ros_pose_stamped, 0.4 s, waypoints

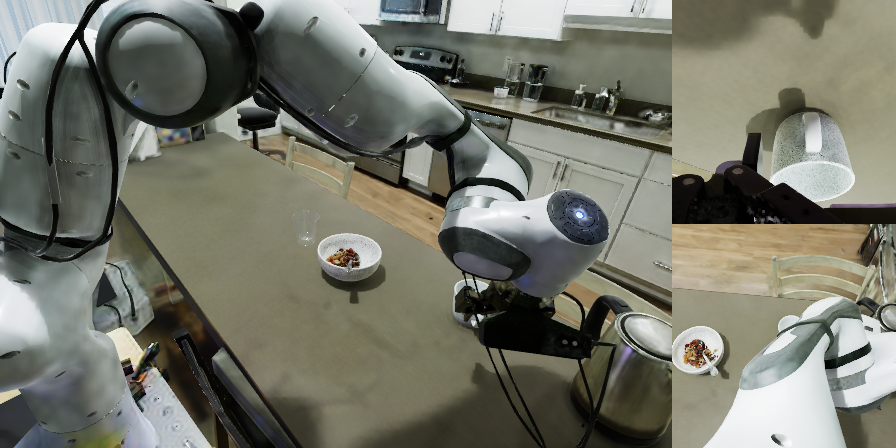R 577 -328 122, 39 27 -88, -58 81 0, 87. Camera -13 -503 617, 62 61 -49, 71 -70 3
pose: {position: {x: 0.5775, y: -0.3282, z: 0.1219}, orientation: {x: -0.296, y: 0.923, z: 0.074, w: 0.233}}
gripper: {position: 0.0870}

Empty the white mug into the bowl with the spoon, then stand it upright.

pose: {position: {x: 0.5779, y: -0.3284, z: 0.1222}, orientation: {x: -0.291, y: 0.925, z: 0.075, w: 0.230}}
gripper: {position: 0.0876}
